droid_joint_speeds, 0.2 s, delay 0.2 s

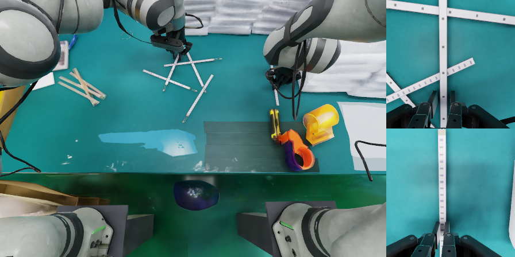R joints 18 28 -17 -130 20 155 -15, 525 -355 13, 0 0 -100, -4 -100 0, 10. L joints 4 64 -38 -72 41 123 157, 690 55 14, 0 0 -100, 32 95 0, 23. Camera 67 -1 704, 37 -1 -93, -2 -100 0

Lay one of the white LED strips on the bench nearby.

[0.03, -0.07, -0.04, -0.02, -0.05, -0.05, 0.03, 0.63, 0.00, 0.00, 0.00, 0.00, 0.00, 0.00, 0.00, 1.00]
